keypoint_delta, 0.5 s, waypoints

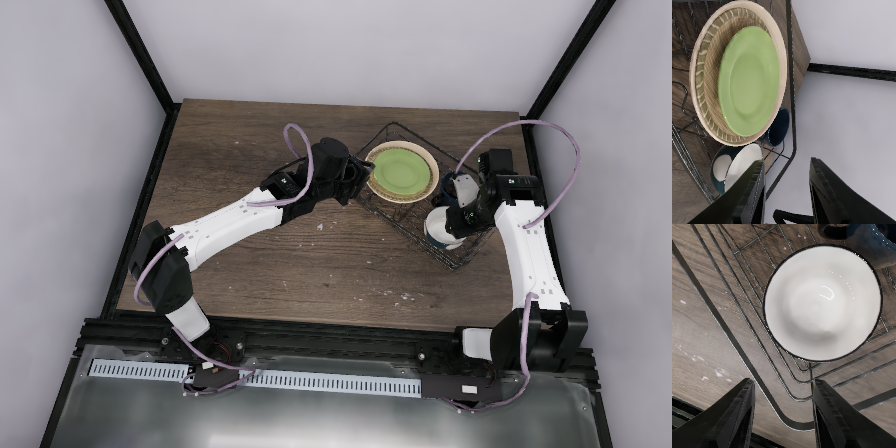R 267 807 408, -16 96 22, 94 8 33, 31. L 66 741 512, 65 50 57, 37 -87 34, 24. Camera 990, 0 89 46, 100 1 0

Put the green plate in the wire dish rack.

R500500500496500499504500502 L490504490497513498489517491
